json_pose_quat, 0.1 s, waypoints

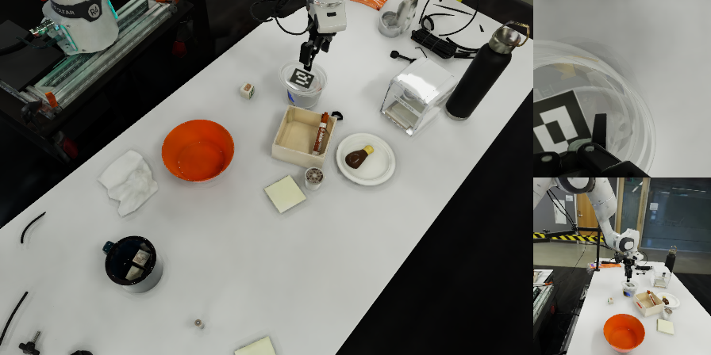R 554 283 82, 0 0 -100, 4 100 0, 79. Camera 886 -445 903, -26 38 -89, 82 57 1
{"arm": {"position": [0.554, 0.283, 0.082], "rotation": [0.001, -0.018, -1.000, 0.000], "gripper": 0.079}}

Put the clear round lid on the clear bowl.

{"arm": {"position": [0.554, 0.284, 0.088], "rotation": [0.001, -0.017, -1.000, 0.002], "gripper": 0.080}}
